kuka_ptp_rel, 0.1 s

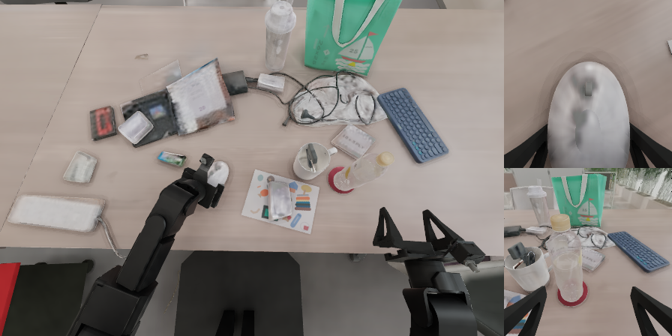R joints 23 19 -26 -118 -29 10 28, 336 -383 191, 97 -4 -26, -5 -100 0, 88. L joints 12 -6 -24 89 11 -3 -66, 440 70 24, 47 -24 -85, -45 -89 0, 75. Camera 304 -64 625, 29 1 -96, 1 -100 -1

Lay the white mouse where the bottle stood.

R: GRIP(88.4)
L: GRIP(70.2)
